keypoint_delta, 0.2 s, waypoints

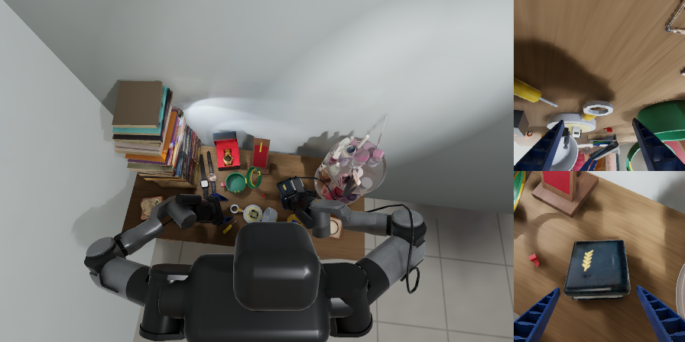R 170 1167 286, -22 83 51, 91 -1 41, 88. L -110 1195 226, 54 83 17, -31 1 95, 75. Camera 1239, 1 95 32, 100 -1 0

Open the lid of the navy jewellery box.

R507503483499491510491492507 L500500501499500504501500496
